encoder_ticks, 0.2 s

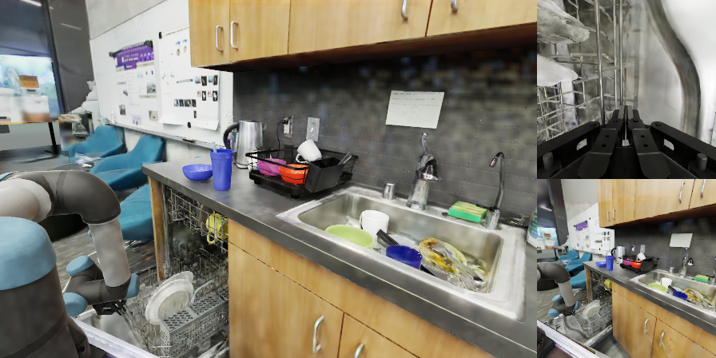R joints -142 4 74 -178 -109 150, 480 444 184, 34 -15 -93, -85 38 -37, 1. Camera -139 -396 1021, 90 32 -28, 35 -94 4
433,2088,2889,22,808,3757,1

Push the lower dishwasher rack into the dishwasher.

421,2093,2880,24,809,3747,0
